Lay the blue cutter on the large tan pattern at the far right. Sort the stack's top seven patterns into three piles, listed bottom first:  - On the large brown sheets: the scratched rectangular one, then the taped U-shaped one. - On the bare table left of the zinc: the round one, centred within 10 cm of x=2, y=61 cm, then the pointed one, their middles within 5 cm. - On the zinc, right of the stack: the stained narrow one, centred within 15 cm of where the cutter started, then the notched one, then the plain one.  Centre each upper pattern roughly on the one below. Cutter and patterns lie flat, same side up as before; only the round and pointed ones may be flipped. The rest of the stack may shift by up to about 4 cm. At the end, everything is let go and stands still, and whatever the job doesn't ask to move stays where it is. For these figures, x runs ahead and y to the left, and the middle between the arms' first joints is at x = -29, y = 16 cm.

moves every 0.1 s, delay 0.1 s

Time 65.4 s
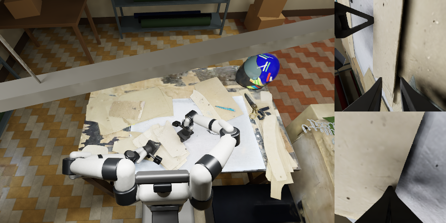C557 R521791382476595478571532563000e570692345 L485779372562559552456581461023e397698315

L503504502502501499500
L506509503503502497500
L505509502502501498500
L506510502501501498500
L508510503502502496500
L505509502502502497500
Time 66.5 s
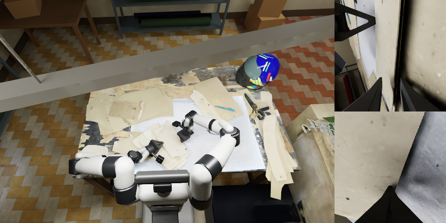C557 R521791382476595478571533563000e570692345 L491784377567551555461586468023e398707317

L508503505499501500495
L504505501499501501489
L500506498499500501492
L498507497499500501493
L497507497e497506495
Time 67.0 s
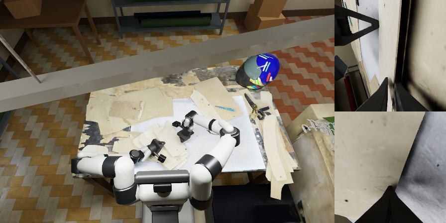C557 R521791382476595478571533563000e570692345 L493784378567550554461587468007e399709319

R501496502 L497504498499500501495e497505494
R502492503 L498504496498500501495
R506488505500500500514 L498504496497500501500
R508486506500500500506 L498504495497500501500
R511486507501501500505 L497504495497500501500
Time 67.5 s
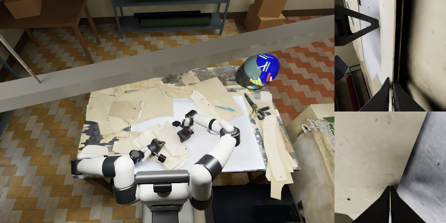C557 R521789382475594477570534563004e570691345 L493783378568548556462588470004e398711318

R511486508501501500515 L498502496
R512486509501500499519 L499501497498501500497
R511485509501500499512 L500500498
R512485509 L501499498499501499497
R513485509 L501498498e497504495
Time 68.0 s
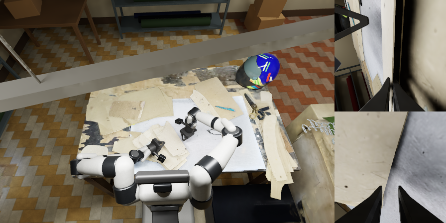C557 R526784384476594477570534563021e571687343 L493782378568548555462588470004e398710317

R512487509 L501499498e497505494
R507491507 L501498497499500499498
R504494505 L502495496499500499499
R502495503 L503492498500501498499
R502495503 L503493499
